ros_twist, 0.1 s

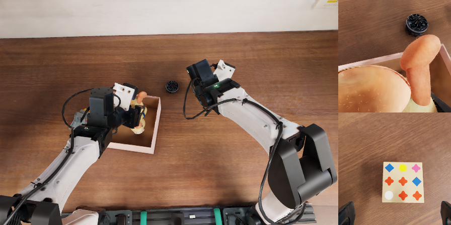R 418 -151 105, 54 -33 -78, -50 -87 2, 79. L 361 131 108, 61 -40 -68, -43 -89 14, 56. Camera 67 27 788, 37 -1 -93, -4 -100 0

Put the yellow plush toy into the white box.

right_twist: {linear: {x: 0.004, y: 0.001, z: -0.001}, angular: {x: 0.00, y: 0.00, z: 0.00}}
right_gripper: {position: 0.080}
left_twist: {linear: {x: -0.020, y: 0.002, z: -0.030}, angular: {x: 0.02, y: 0.04, z: 0.01}}
left_gripper: {position: 0.051}
